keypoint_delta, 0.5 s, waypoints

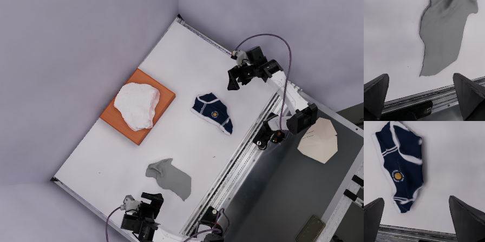R 256 1217 412, -58 81 9, 67 42 61, 83. L -127 1249 -160, -8 87 48, 42 -41 81, 83. Camera 1394, 0 98 18, 100 0 0

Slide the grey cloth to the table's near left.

R500500500497498497503502503 L506472482504494506496501502
